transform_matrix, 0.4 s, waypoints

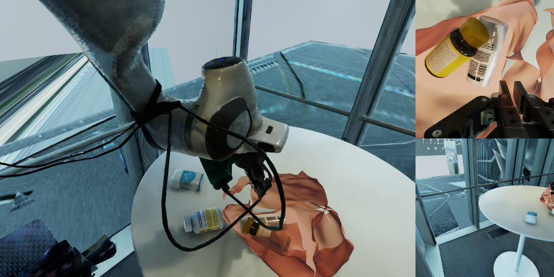R 585 -188 115, 29 -16 -94, 53 85 2, 13. Camera 162 -391 544, 64 56 -53, 67 -75 0
matrix: -0.799 0.528 0.288 0.585 0.504 0.849 -0.160 -0.188 -0.329 0.017 -0.944 0.115; gripper: 0.013

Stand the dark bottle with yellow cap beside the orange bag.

matrix: -0.411 0.862 0.297 0.531 0.775 0.502 -0.383 -0.172 -0.479 0.072 -0.875 0.123; gripper: 0.058
